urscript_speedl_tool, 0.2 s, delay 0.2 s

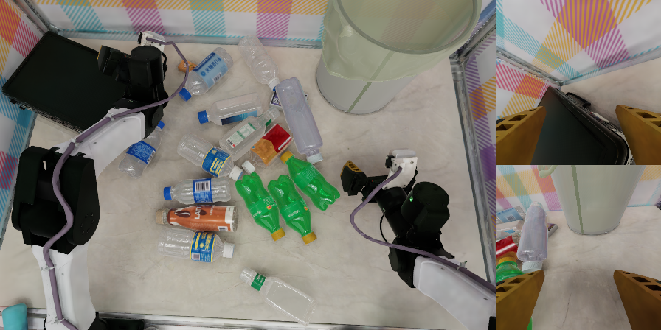R 276 680 218, -16 43 89, 99 11 13, 93. L -290 661 483, -50 33 80, 71 68 17, 92. Camera 753, 0 95 30, 100 0 0

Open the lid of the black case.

speedl(in_tool([0.000, 0.000, 0.000, 0.00, 0.00, 0.00]), a=5) # right
rq_move(0) # right
speedl(in_tool([0.004, -0.009, -0.001, -0.01, 0.00, -0.02]), a=5) # left
rq_move(0) # left
